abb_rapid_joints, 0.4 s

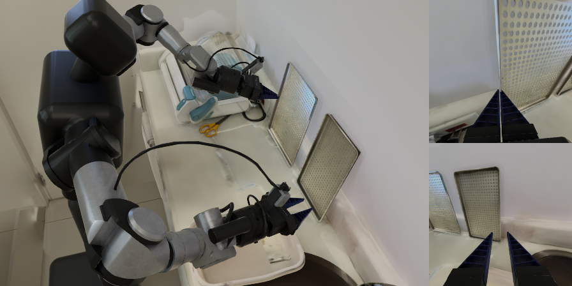R joints -38 -93 65 -111 -114 -33 -114, 521 -340 158, 96 25 -12, 25 -97 -4, 33. L joints 98 156 91 -98 -4 37 -19, 628 140 155, 91 -28 -29, -28 -96 5, 5. Camera 122 -888 997, 18 70 -69, 97 -26 0
T_ROB_R: MoveAbsJ [-37.8,-93.5,65.1,-110.8,-113.6,-33.1,-114.0], vmax, fine, tool0;
T_ROB_R: g_MoveTo 33.4;
T_ROB_L: MoveAbsJ [98.4,156.1,91.5,-98.3,-4.4,36.5,-19.1], vmax, fine, tool0;
T_ROB_L: g_MoveTo 4.6;

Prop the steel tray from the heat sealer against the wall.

T_ROB_L: MoveAbsJ [99.5,156.7,91.7,-97.6,-5.8,36.6,-19.8], vmax, fine, tool0;
T_ROB_L: g_MoveTo 0.0;
